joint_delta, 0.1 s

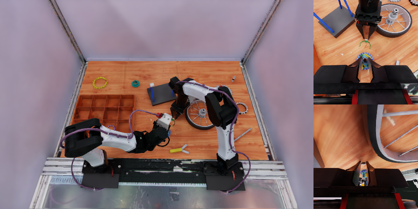R joints 31 120 85 -58 -3 73, 290 -77 14, -7 3 -100, -66 -75 3, 19. L joints -73 89 33 22 -39 -22, 193 -13 64, 78 -44 -45, -50 -87 -1, 22. Camera -181 8 936, 51 3 -86, 2 -100 -2

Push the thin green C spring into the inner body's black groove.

R501496493507499501501 L500500500500500500478
